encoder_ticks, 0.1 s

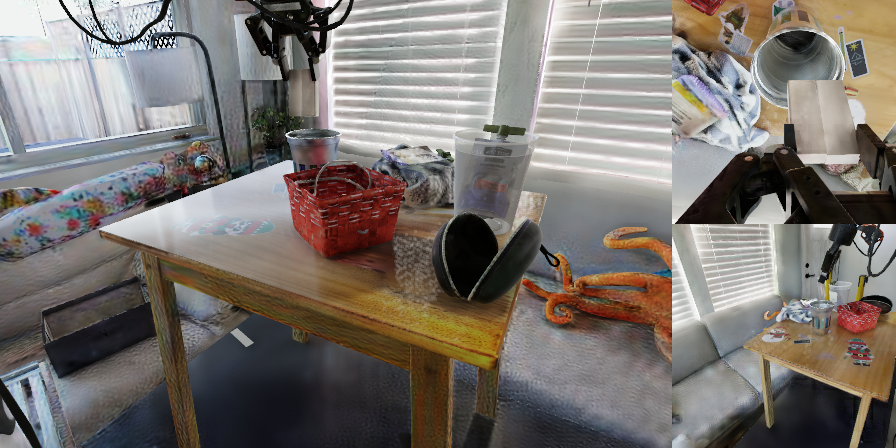R joints 11 -19 -1 -127 6 130 -19, 532 115 221, 32 15 -94, -46 89 -2, 48. Camera 106 -439 248, 61 69 -39, 74 -67 -2
2178,1836,2038,601,2116,3523,1826,48

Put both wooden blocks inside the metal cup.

2182,1832,2018,580,2145,3558,1788,9
